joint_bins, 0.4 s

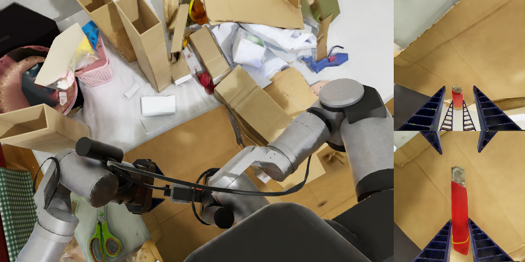R joints -50 -39 72 -137 -39 93 -43, 194 -42 70, 16 21 -97, 79 -61 0, 28. L joints -46 39 -44 -103 77 89 -23, 264 44 83, -24 -31 -92, 80 -60 0, 49. Camera 186 -10 989, 17 -11 -98, -52 -85 0

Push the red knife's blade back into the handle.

128 128 128 128 128 128 128 34 115 151 100 111 115 110 164 124
